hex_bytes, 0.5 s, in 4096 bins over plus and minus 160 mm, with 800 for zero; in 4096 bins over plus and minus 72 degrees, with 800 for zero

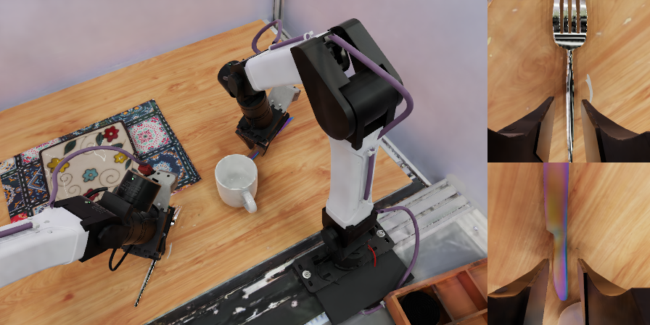R 10 697 518, 19 95 24, 78 -1 -62, 32. L -203 694 275, 12 91 40, 96 0 -29, 28. Camera 721, -3 83 56, 100 4 0

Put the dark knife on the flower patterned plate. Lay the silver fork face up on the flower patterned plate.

7FD7FD8057F97FC80DB99801802802800800800AB6
